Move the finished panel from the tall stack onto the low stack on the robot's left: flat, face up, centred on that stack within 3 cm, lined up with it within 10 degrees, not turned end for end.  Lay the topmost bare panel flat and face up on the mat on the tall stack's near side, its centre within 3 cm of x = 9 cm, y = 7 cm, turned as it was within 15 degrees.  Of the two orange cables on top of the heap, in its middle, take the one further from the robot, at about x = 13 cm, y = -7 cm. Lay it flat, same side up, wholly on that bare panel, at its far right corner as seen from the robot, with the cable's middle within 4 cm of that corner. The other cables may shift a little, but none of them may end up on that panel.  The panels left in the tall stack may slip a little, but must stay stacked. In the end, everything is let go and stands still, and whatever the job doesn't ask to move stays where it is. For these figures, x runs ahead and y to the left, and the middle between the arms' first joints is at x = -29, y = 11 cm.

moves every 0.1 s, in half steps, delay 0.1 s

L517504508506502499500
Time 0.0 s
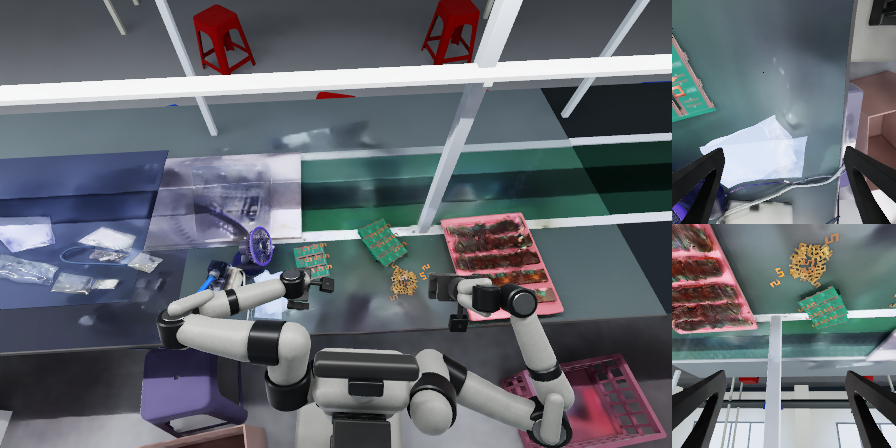C558 R573729346502584555400501503089e612722260 L466781355499600498497498400090e410693307

L533508515510504497500
L568514530521512494489
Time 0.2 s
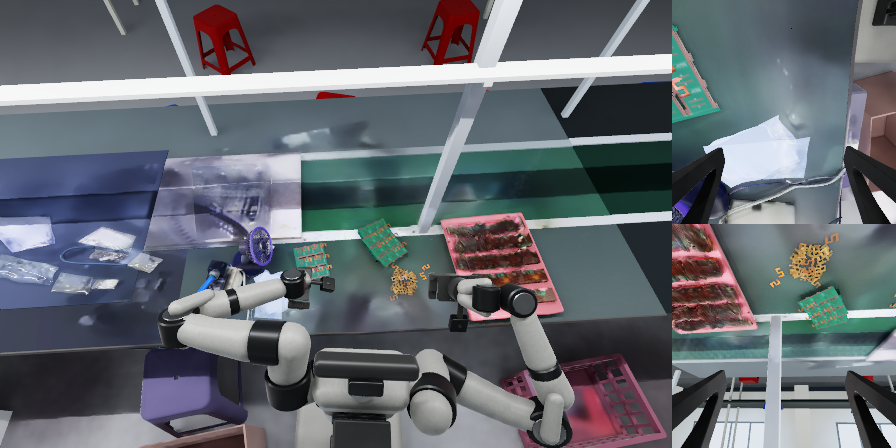C558 R573729346502584555400501503089e612722260 L469781358500600502496502400090e411694309

L591522536527516492489
L609526542529518491486e544554564
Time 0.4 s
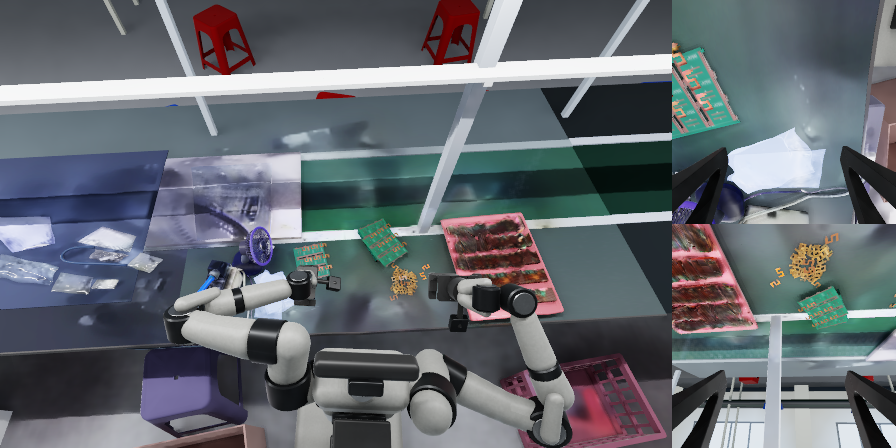C558 R573729346502584555400501503089e612722260 L478782362503599513490513401078e413699313

L609526544531516491493e552552565
L608522548531516491488
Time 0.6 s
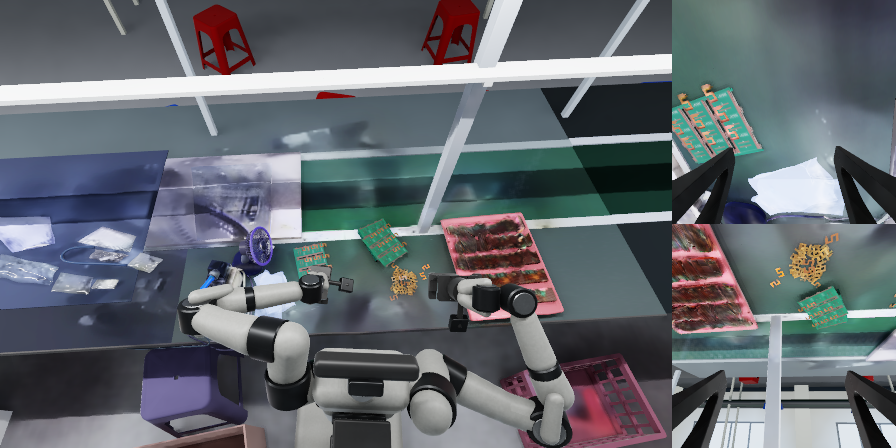C558 R573729346502584555400501503089e612722260 L491786367508596525484526405069e419706321

L614518548533518491492
L611524544533516491487
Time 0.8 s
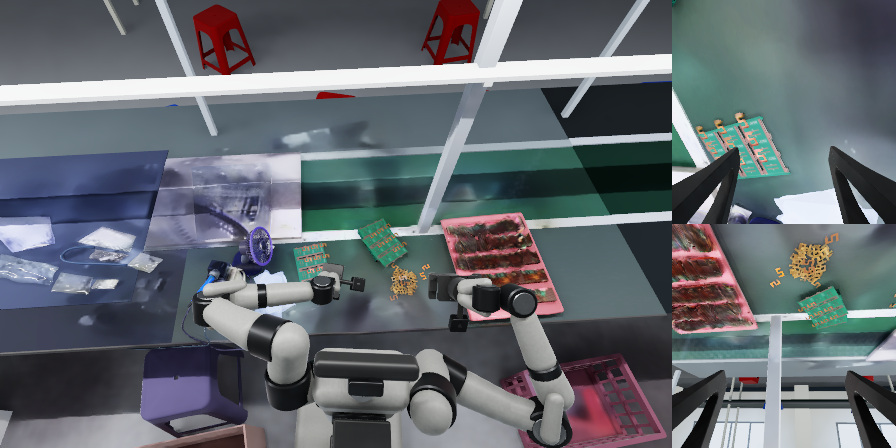C558 R573729346502584555400501503089e612722260 L501787373513592537480539410060e425712326

L611526538531518491492
L611524544531518491488
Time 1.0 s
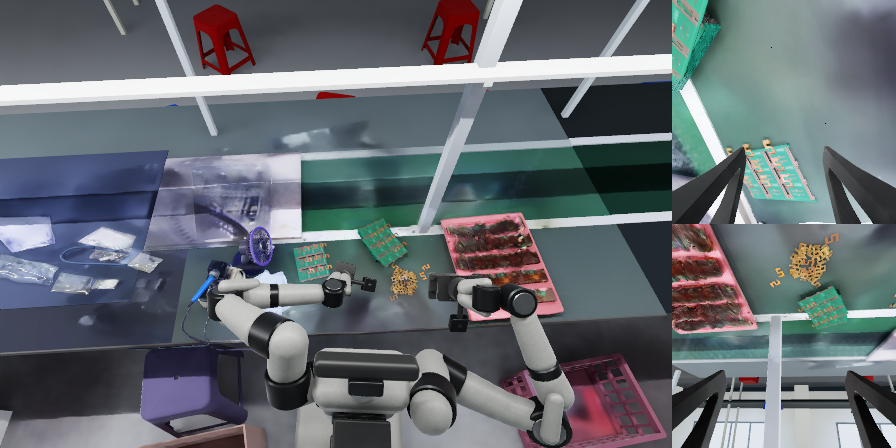C558 R573729346502584555400501503089e612722260 L511789378517587547476549416052e431718330

L613522544531518491492
L613522540531518491488
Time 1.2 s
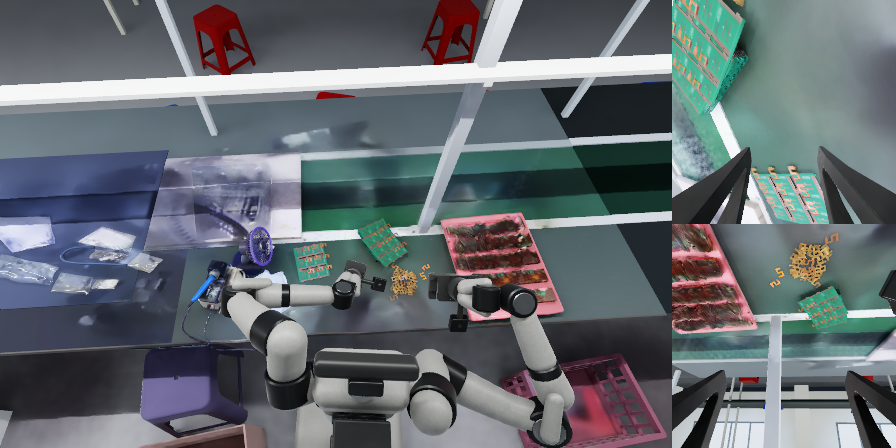C558 R573729346502584555400501503089e612722260 L522791384522580555473560424043e438723332

L611522536531518491493
L586518526523512492493
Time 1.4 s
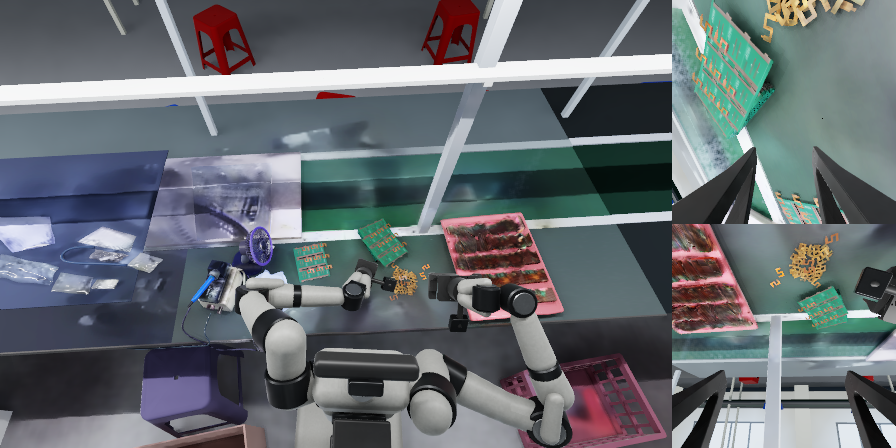C558 R573729346502584555400501503089e612722260 L532793388528573562471568433037e445728334

L563514514514510495500
L532508505506506497500
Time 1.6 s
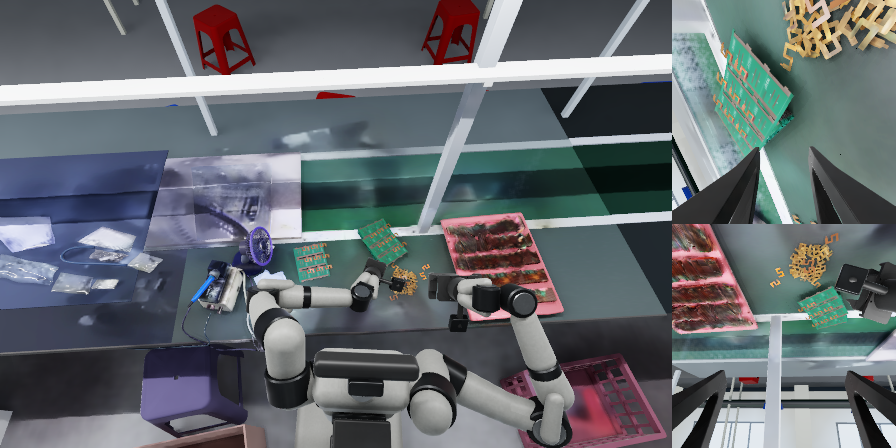C558 R573729346502584555400501503089e612722260 L536793389530571564470571436034e448730334

L510504501
hold
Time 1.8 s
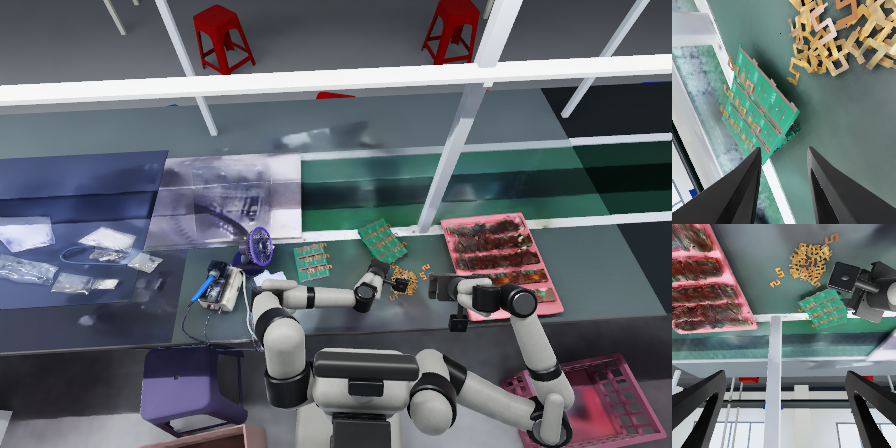C558 R573729346502584555400501503089e612722260 L538794389531570564470571437034e449731334

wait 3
L501512506506500497500
L505520510512500495500
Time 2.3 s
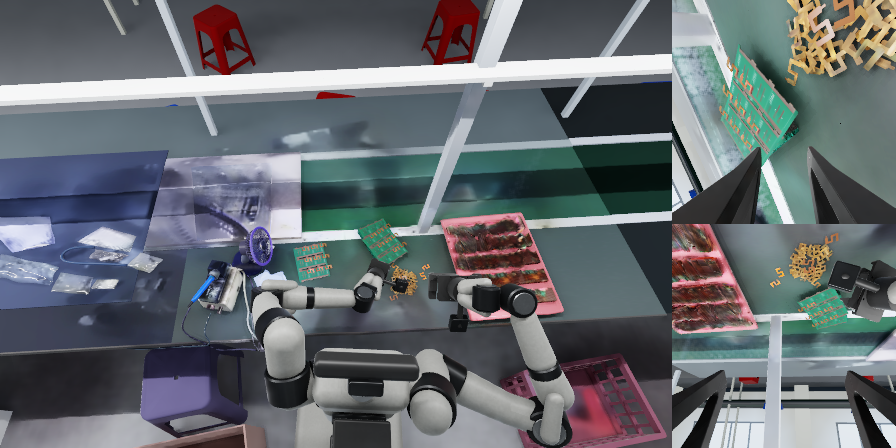C558 R573729346502584555400501503089e612722260 L538795389533567566471574439034e449733334

L507538515523498490500
L514542519531498485500
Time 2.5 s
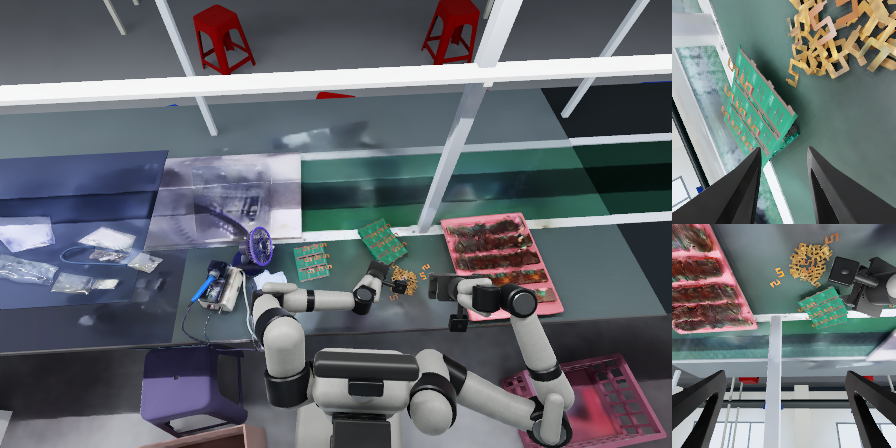C558 R573729346502584555400501503089e612722260 L538798392535559573474581447034e450738331

L519546516525500486500
L518544518521500488500
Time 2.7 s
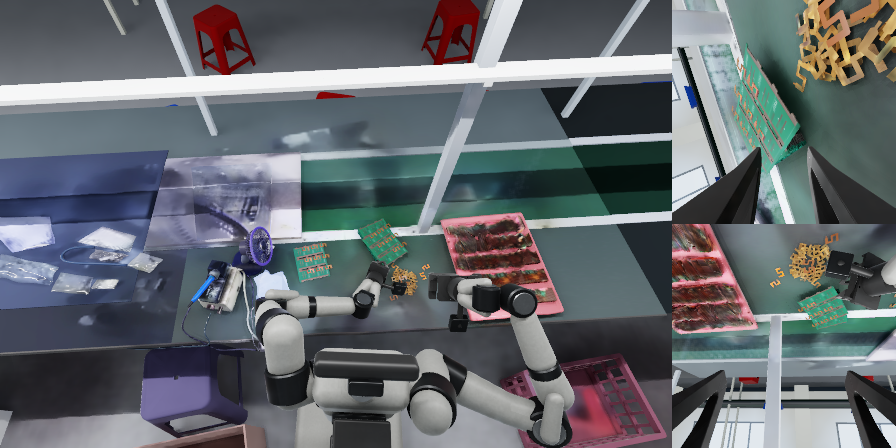C558 R573729346502584555400501503089e612722260 L540804393537551577477586454034e453744328

L520520528513500491500
L519506532504498496500
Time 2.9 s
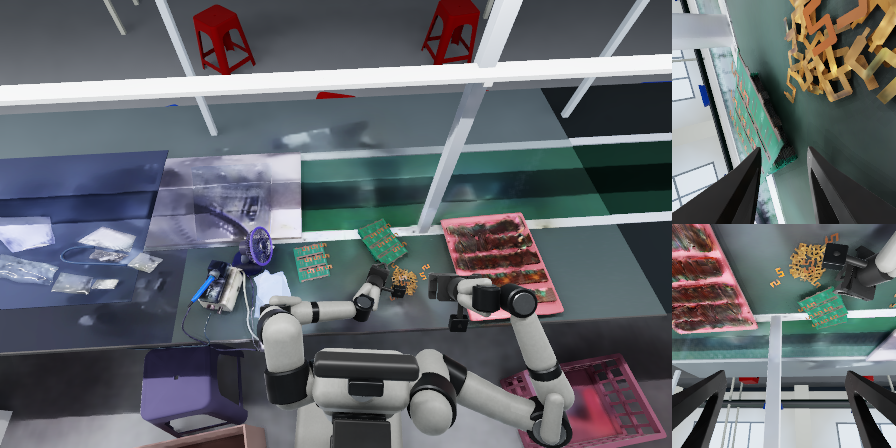C558 R573729346502584555400501503089e612722260 L541806396538547579479588457034e455746327

L518496528
L518496522
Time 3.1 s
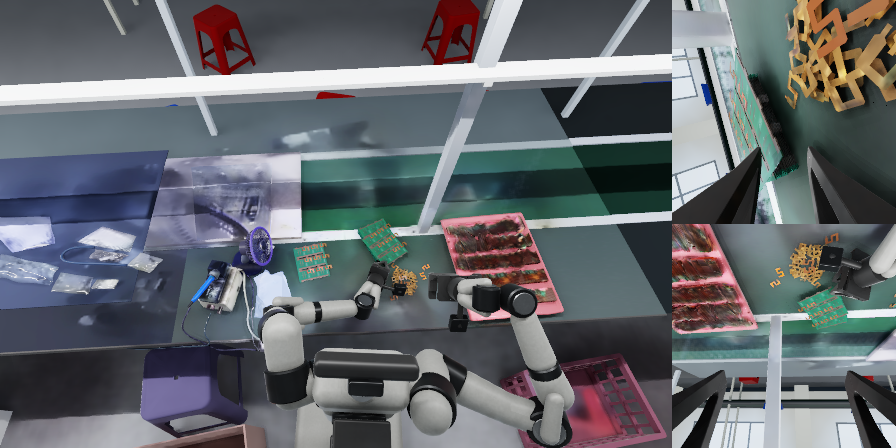C558 R573729346502584555400501503089e612722260 L543805398538546580480589458034e456746328

L507496513506500497500
L503490510510500495500
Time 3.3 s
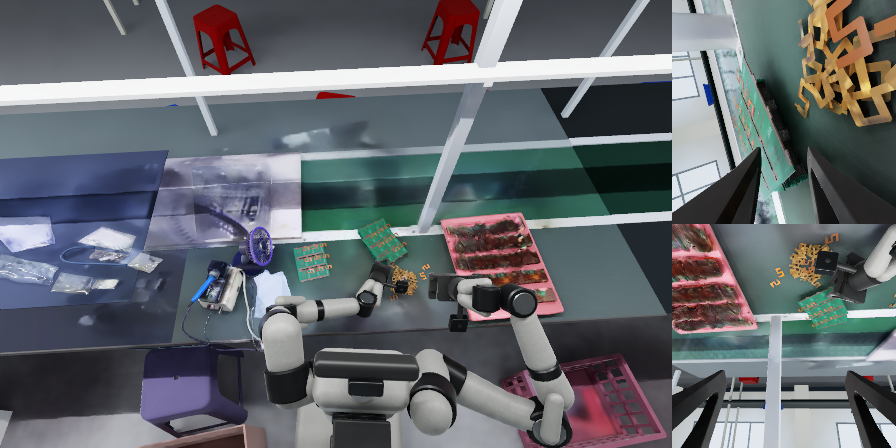C558 R573729346502584555400501503089e612722260 L544804399539544581481590461034e458747328

L502486504523500492485
L500488500531500491485e505542464
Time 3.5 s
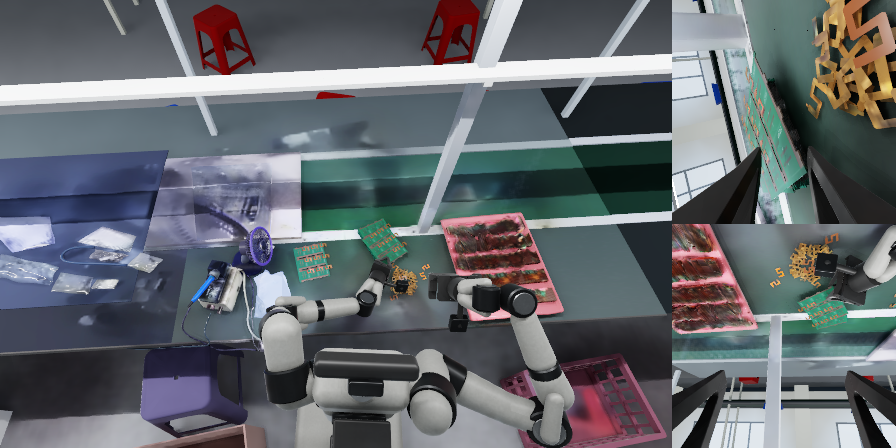C558 R573729346502584555400501503089e612722260 L544802400541534585484594470023e458749326

L498492498533500493482e508548459
L499498494531500495490
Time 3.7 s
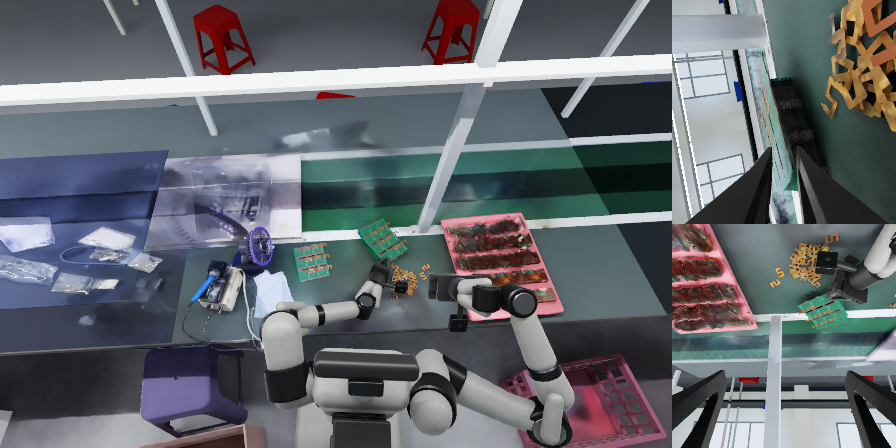C558 R573729346502584555400501503089e612722260 L543801400542523588486597482010e459753322

L499496494522500496487
L502484498518502496495
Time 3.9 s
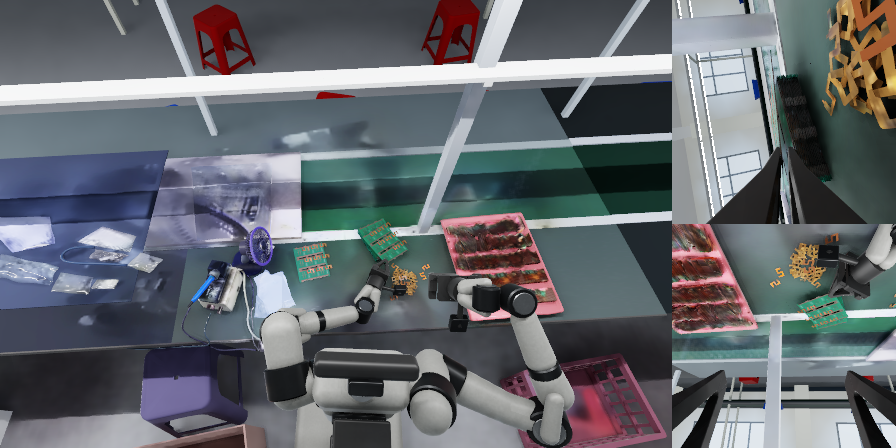C558 R573729346502584555400501503089e612722260 L543800399542515589487599489002e459755321

L502472502508500497500e494518479
L499466506e484516478
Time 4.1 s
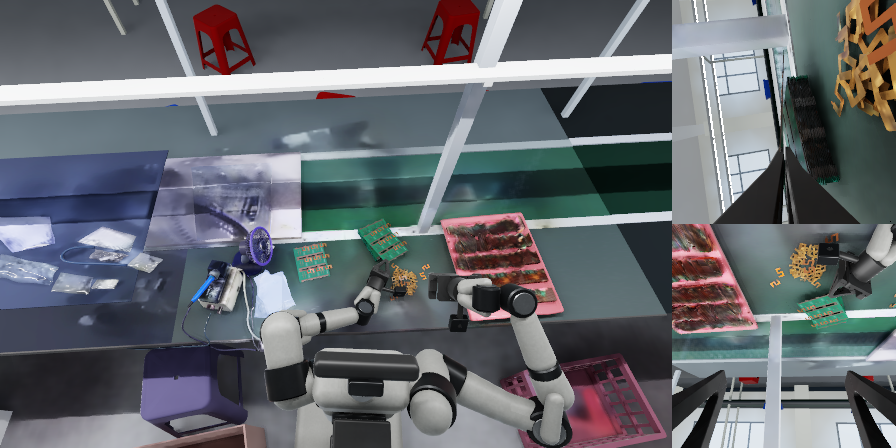C558 R573729346502584555400501503089e612722260 L544797399543512590488599493001e459757319

L500482500
hold
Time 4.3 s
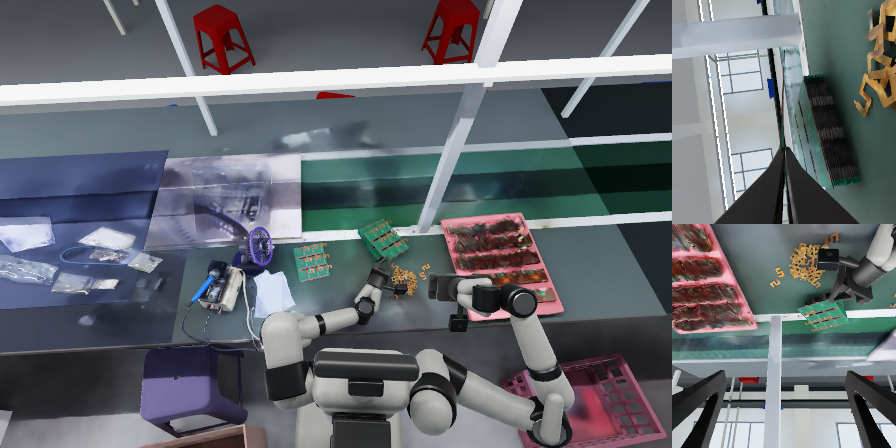C558 R573729346502584555400501503089e612722260 L544794399543511589489599493001e458757318

L496504504
L496502504
